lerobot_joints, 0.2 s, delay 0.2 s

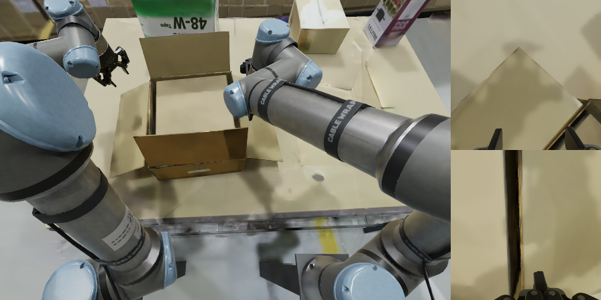R joints -57 -107 -104 -61 97 25, 516 -93 247, -10 7 -99, 13 -99 -8, 0. L joints -70 -112 -98 -48 87 -34, 661 388 273, 21 1 -98, 79 -60 16, 64. Camera 64 -4 900, 44 0 -90, 1 -100 1
{"right_j1.pos": -57.2, "right_j2.pos": -107.3, "right_j3.pos": -104.4, "right_j4.pos": -60.9, "right_j5.pos": 96.7, "right_j6.pos": 24.7, "right_grip.pos": 0, "left_j1.pos": -70.1, "left_j2.pos": -112.1, "left_j3.pos": -98.1, "left_j4.pos": -48.4, "left_j5.pos": 86.6, "left_j6.pos": -34.0, "left_grip.pos": 73}

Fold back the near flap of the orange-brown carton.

{"right_j1.pos": -55.8, "right_j2.pos": -105.8, "right_j3.pos": -104.2, "right_j4.pos": -62.9, "right_j5.pos": 98.5, "right_j6.pos": 26.0, "right_grip.pos": 0, "left_j1.pos": -71.3, "left_j2.pos": -113.6, "left_j3.pos": -92.8, "left_j4.pos": -51.6, "left_j5.pos": 86.6, "left_j6.pos": -44.9, "left_grip.pos": 73}
